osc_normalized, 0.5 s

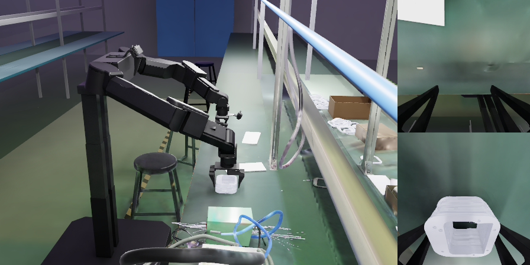R 520 -240 19, 0 0 -100, 100 1 0, 98. L 473 250 85, -2 0 -100, -1 -100 0, 99. Camera 560 -1766 809, -10 93 -34, 99 10 0

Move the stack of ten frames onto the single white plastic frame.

[0.017, 0.005, 0.094, 0.000, 0.000, 0.000, -1.00, 0.000, 0.000, 0.000, 0.000, 0.000, 0.000, -1.00]
